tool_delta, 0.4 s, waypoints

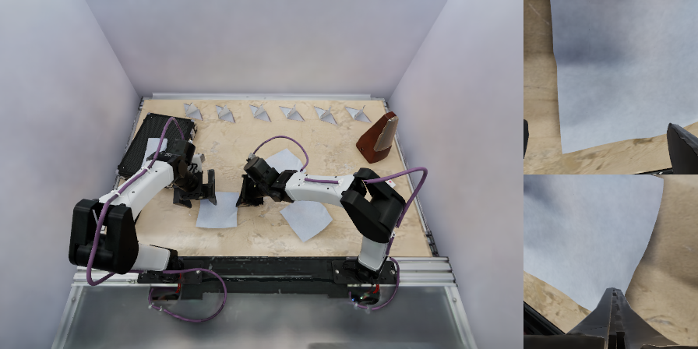R -76 805 325, -61 77 21, 79 60 10, 0. L -204 796 324, 20 97 11, 98 -20 5, 86. Camera 856, 0 88 48, 100 0 0

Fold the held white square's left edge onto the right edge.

R493512527504495503500 L506501533508492504501
